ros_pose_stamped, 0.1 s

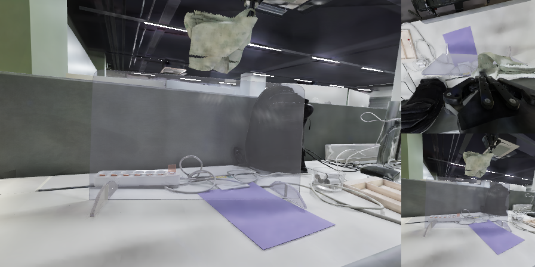R 529 -33 571, 2 2 -100, 23 97 3, 1. Camera 40 309 282, 91 -39 -10, -39 -92 5
pose: {position: {x: 0.5293, y: -0.0332, z: 0.5711}, orientation: {x: 0.114, y: 0.993, z: 0.013, w: 0.008}}
gripper: {position: 0.0011}

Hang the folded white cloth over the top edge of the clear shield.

pose: {position: {x: 0.5302, y: -0.0392, z: 0.5718}, orientation: {x: 0.136, y: 0.991, z: -0.001, w: -0.002}}
gripper: {position: 0.0000}
